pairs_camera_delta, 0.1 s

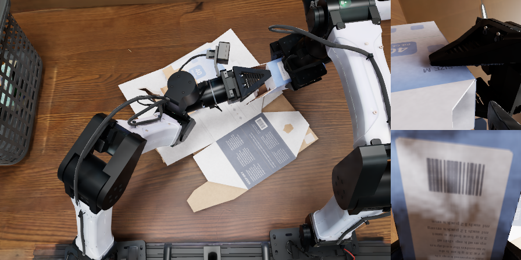R 194 -129 734, -20 19 96, 41 91 -9, 61. L 149 -117 728, 95 -29 -8, -9 -3 -100, 51. Camera 870, -7 -33 -94

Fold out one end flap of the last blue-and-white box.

R: position x=+0 y=+0 z=+0 grip=-41 | L: position x=+5 y=+4 z=+3 rotation rx=+0.5 ry=+0.1 rz=+0.5 grip=-1
